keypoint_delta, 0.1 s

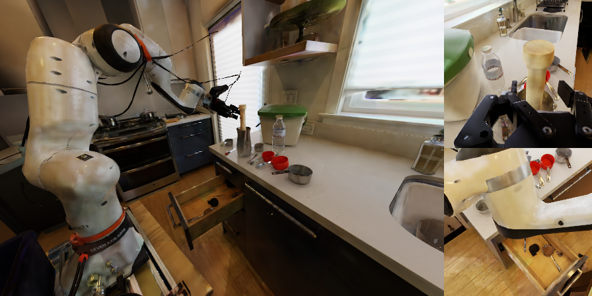R 80 149 745, 80 36 -48, -53 7 -84, 64. Camera 379, -4 40 91, 100 9 0

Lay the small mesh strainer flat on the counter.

R464483520492503472473514489
